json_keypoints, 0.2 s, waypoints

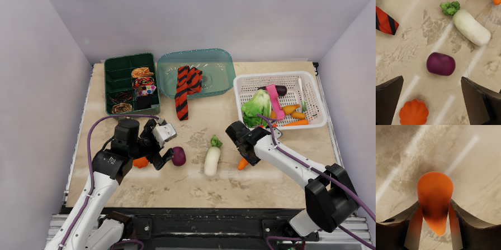R 274 -185 51, 23 -44 -87, -79 -61 10, 36. L 271 148 185, 42 -66 -63, -85 -53 0, 85. Camera 46 52 921, 38 2 -92, 1 -100 -2
{"right": {"points": [246.1, -133.0, 155.6, 296.3, -168.2, 48.6, 252.0, -202.7, 54.1]}, "left": {"points": [221.3, 227.1, 260.1, 227.1, 120.4, 184.3, 315.7, 176.4, 184.8]}}

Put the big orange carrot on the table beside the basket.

{"right": {"points": [249.1, -129.0, 141.0, 284.8, -174.7, 35.5, 268.9, -186.7, 37.2]}, "left": {"points": [221.4, 227.3, 260.1, 226.4, 120.1, 184.8, 316.0, 176.3, 184.9]}}
